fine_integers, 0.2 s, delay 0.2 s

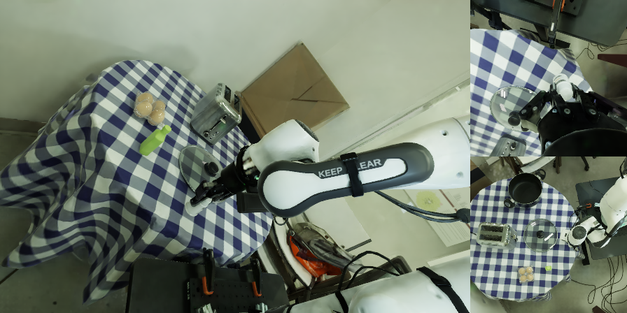R 325 147 84, -1 0 -100, -26 97 0, 38. Camera 7 538 493, 63 -65 -43, -17 -66 73
32512,14730,8384,4078,-31051,34,3806

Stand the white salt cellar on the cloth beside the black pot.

36010,1498,8932,4104,-31139,88,0
